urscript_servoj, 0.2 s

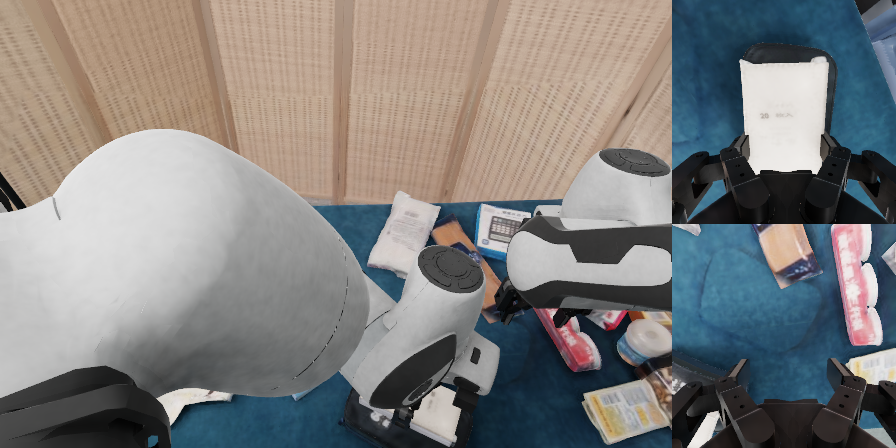R joints 6 -17 -12 -158 -5 140 -45, 379 -282 162, 0 0 -100, -3 -100 0, 77. L joints -15 0 -36 -151 -2 151 21, 270 -83 102, -1 -1 -100, -91 42 0, 66. Camera -4 36 784, 68 1 -73, 3 -100 1
servoj([0.1028, -0.3008, -0.2033, -2.7530, -0.0891, 2.4511, -0.7767]) # right
rq_move(25) # right
servoj([-0.2614, -0.0059, -0.6253, -2.6409, -0.0404, 2.6427, 0.3675]) # left
rq_move(57) # left

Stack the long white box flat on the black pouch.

servoj([-0.2587, 0.0607, -0.6134, -2.6465, 0.0823, 2.6936, 0.3271]) # left
rq_move(87) # left
